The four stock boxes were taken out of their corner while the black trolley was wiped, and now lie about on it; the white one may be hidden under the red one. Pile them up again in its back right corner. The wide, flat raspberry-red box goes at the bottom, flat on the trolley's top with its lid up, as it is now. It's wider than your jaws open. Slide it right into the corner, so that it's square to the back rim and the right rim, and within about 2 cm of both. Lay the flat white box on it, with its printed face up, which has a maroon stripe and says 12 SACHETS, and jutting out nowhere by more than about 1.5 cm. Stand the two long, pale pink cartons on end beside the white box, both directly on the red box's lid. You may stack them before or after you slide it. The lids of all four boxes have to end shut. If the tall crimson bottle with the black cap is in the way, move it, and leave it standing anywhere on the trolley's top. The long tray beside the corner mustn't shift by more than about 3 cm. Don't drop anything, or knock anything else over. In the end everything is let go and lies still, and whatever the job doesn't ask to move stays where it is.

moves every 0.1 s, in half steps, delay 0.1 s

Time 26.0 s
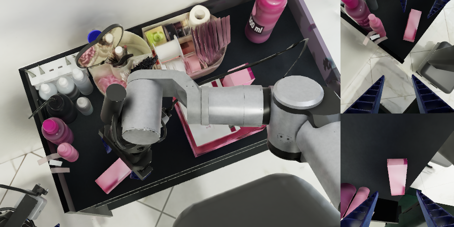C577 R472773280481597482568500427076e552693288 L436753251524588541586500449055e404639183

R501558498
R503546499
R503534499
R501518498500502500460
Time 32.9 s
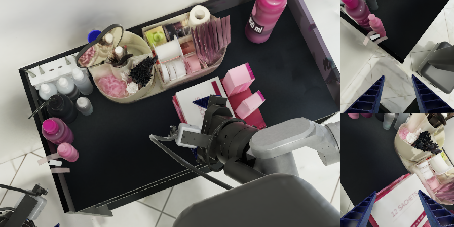C577 R510763304451578539515463592084e601688287 L436753251524588541586500449055e404639183

R455590460449434362500e164468536
R478572455451450388500e223480494
R492552458461468418500e294492465
R500526478480486456500e384498468
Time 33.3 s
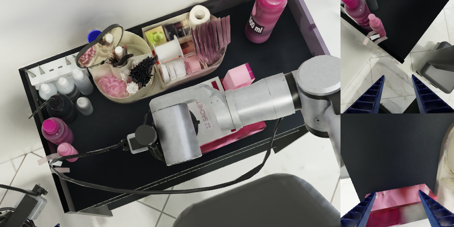C577 R504779300502599511468491594084e562687296 L436753251524588541586500449055e404639183

R504508500496500487500
R504502504
hold
hold
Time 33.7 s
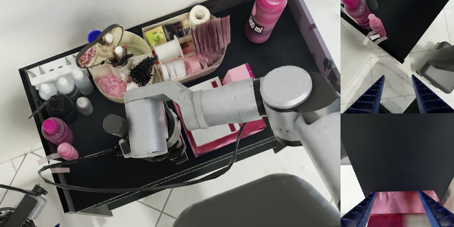C577 R504781299515599505465500594084e549687292 L436753251524588541586500449055e404639183

hold
hold
R513500502503498495500
R524502505504500488500
R525502508503500490500
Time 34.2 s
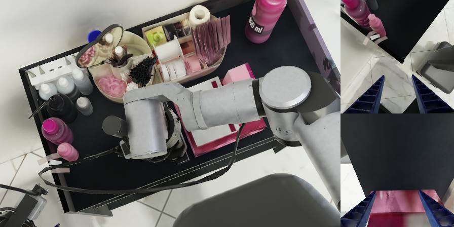C577 R506781299518598507465500594084e549686292 L436753251524588541586500449055e404639183

R522502509503500495500
R528502512
R529502513
R538502514
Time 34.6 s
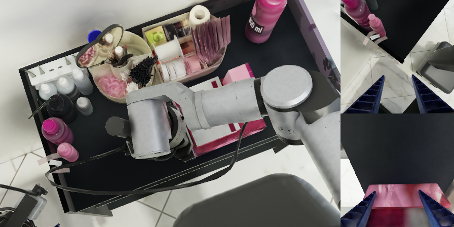C577 R510781300520598508464500593084e551686293 L436753251524588541586500449055e404639183

R547502517
R551502519
R549502518
R547502517
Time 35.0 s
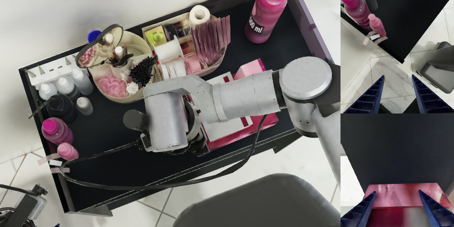C577 R519781304520598508464500593084e559685296 L436753251524588541586500449055e404639183

R550502516
R550502516
R549502518
R549502518
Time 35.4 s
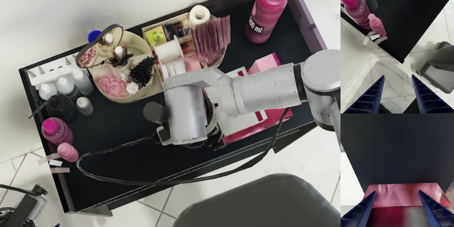C577 R527781307520598508464500593084e567684298 L436753251524588541586500449055e404639183

R549502518
R550502516
R550502516e543502499
R550502516e542502497
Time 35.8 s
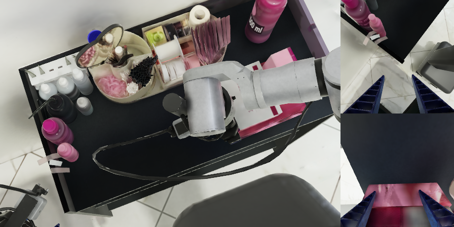C577 R537781311520598508464500593084e576682299 L436753251524588541586500449055e404639183

R548502515
R547500517
R546500519
R545500518
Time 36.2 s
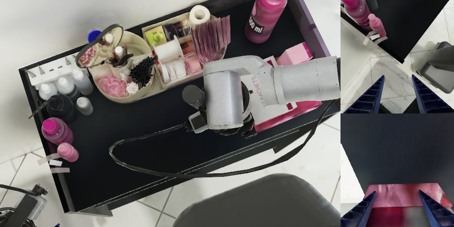C577 R545781314520598508464500593084e583681299 L436753251524588541586500449055e404639183

R542502514
R535502511
R527502509
R523502507
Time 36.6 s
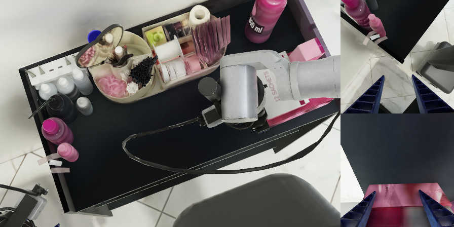C577 R551781316520598508464500593084e588679298 L436753251524588541586500449055e404639183

R525502508
R525500508
R521500506
R514502503
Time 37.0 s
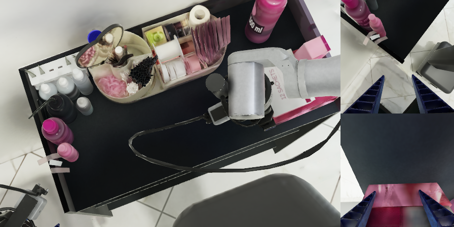C577 R555781318520598508464500593084e591679298 L436753251524588541586500449055e404639183

R509502500
R506502501
R506502501
R506502501
R506502501
R506502501
R504500500
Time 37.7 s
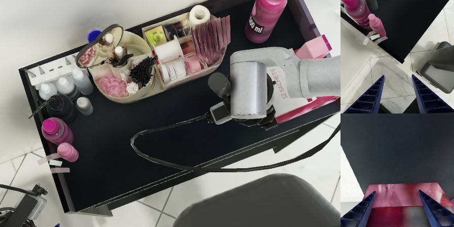C577 R556782318520598508464500593084e591678298 L436753251524588541586500449055e404639183

hold
hold
R483500494
R464500486
R446490486504510509500
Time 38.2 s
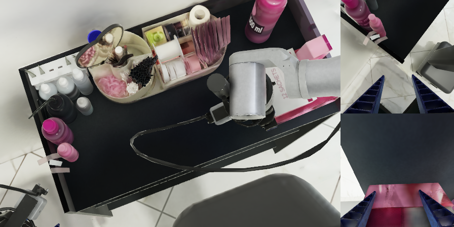C577 R555782317521597508465500594084e591679298 L436753251524588541586500449055e404639183

R439480492509518518500
R445460503517534533505
R449446512524546546505
R472428524528554552507
